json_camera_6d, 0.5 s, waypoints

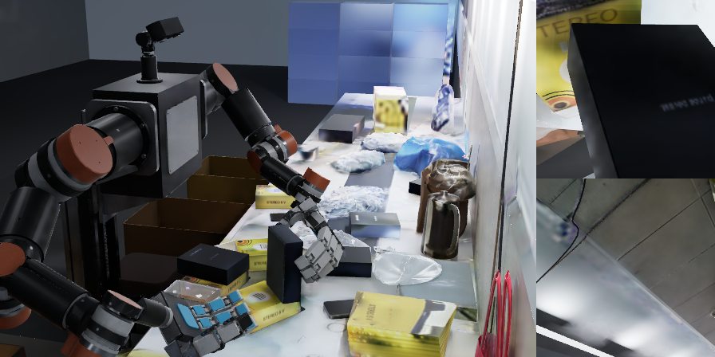R -52 269 1360, 87 -49 -3, 3 12 -99, 140, tips -102 -35 149, -164 -201 127, -133 -217 126, -105 -236 123. L 47 189 1800, -80 58 -15, 53 56 -64, 105, tips -102 41 146, -141 181 139, -110 193 139, -61 174 139. Camera 908, 0 -95 -30
{"right": {"position": [-0.052, 0.269, 1.360], "rotation": [-0.486, -0.866, -0.117, 0.033, 0.116, -0.993], "gripper": 0.140, "thumb": [-0.102, -0.035, 0.149], "index": [-0.164, -0.201, 0.127], "middle": [-0.133, -0.217, 0.126], "ring": [-0.105, -0.236, 0.123]}, "left": {"position": [0.047, 0.189, 1.800], "rotation": [0.286, 0.589, 0.756, 0.531, 0.559, -0.637], "gripper": 0.105, "thumb": [-0.102, 0.041, 0.146], "index": [-0.141, 0.181, 0.139], "middle": [-0.110, 0.193, 0.139], "ring": [-0.061, 0.174, 0.139]}}

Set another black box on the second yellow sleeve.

{"right": {"position": [-0.052, 0.269, 1.360], "rotation": [-0.486, -0.866, -0.116, 0.033, 0.115, -0.993], "gripper": 0.142, "thumb": [-0.101, -0.036, 0.149], "index": [-0.164, -0.201, 0.127], "middle": [-0.132, -0.215, 0.127], "ring": [-0.104, -0.235, 0.124]}, "left": {"position": [0.038, 0.199, 1.801], "rotation": [0.508, 0.423, 0.751, 0.575, 0.483, -0.661], "gripper": 0.100, "thumb": [-0.101, 0.041, 0.146], "index": [-0.142, 0.182, 0.139], "middle": [-0.109, 0.193, 0.139], "ring": [-0.060, 0.173, 0.138]}}
